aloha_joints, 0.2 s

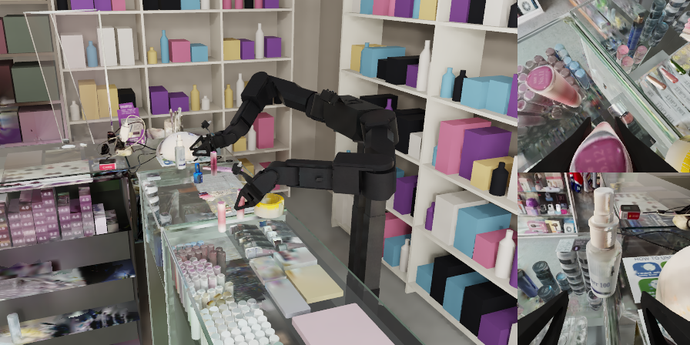R joints 77 118 -48 -106 -116 -39 -23, 532 -386 72, 95 -8 -31, -8 -100 0, 73. L joints 76 -58 -82 98 82 5 -43, 530 238 74, 56 -40 -73, -58 -81 -1, 23. Camera 987 1688 742, -32 -88 -34, -94 34 0
[1.324, -1.004, -1.438, 1.709, 1.433, 0.081, -0.759, 0.23, 1.352, 2.057, -0.835, -1.856, -2.031, -0.687, -0.410, 0.73]

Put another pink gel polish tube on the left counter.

[1.278, -0.999, -1.460, 1.680, 1.406, 0.069, -0.717, 0.00, 1.352, 2.057, -0.835, -1.856, -2.031, -0.687, -0.410, 0.72]
